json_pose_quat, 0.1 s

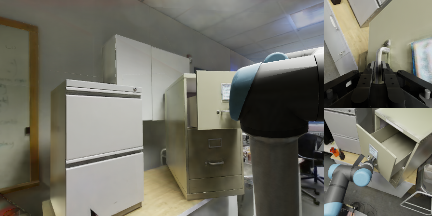R 399 -241 541, 71 22 -67, 70 -36 62, 12. Camera -27 518 539, 80 -59 3, -59 -80 -2
{"arm": {"position": [0.399, -0.241, 0.541], "rotation": [0.136, 0.730, 0.550, 0.383], "gripper": 0.012}}

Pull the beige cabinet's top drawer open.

{"arm": {"position": [0.379, -0.231, 0.541], "rotation": [0.137, 0.732, 0.548, 0.382], "gripper": 0.000}}
